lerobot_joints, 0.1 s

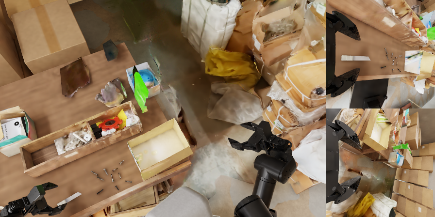R joints 4 -7 -47 -130 32 46 92, 373 -448 999, 76 29 -59, 37 -93 3, 92. L joints -23 45 -5 -58 -7 -11 -86, 458 402 854, 15 -62 -77, -98 -20 -3, 92. Camera 71 53 2140, 43 -19 -88, -41 -91 0
{"right_j1.pos": 4.4, "right_j2.pos": -6.8, "right_j3.pos": -47.2, "right_j4.pos": -130.5, "right_j5.pos": 31.8, "right_j6.pos": 46.4, "right_j7.pos": 92.0, "right_grip.pos": 100, "left_j1.pos": -22.8, "left_j2.pos": 45.2, "left_j3.pos": -5.4, "left_j4.pos": -58.0, "left_j5.pos": -7.3, "left_j6.pos": -10.9, "left_j7.pos": -86.0, "left_grip.pos": 100}

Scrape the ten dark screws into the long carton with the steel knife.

{"right_j1.pos": 4.4, "right_j2.pos": -6.8, "right_j3.pos": -47.2, "right_j4.pos": -130.5, "right_j5.pos": 31.8, "right_j6.pos": 46.4, "right_j7.pos": 92.0, "right_grip.pos": 100, "left_j1.pos": -26.5, "left_j2.pos": 48.0, "left_j3.pos": -10.0, "left_j4.pos": -50.2, "left_j5.pos": -6.9, "left_j6.pos": -17.0, "left_j7.pos": -87.2, "left_grip.pos": 100}
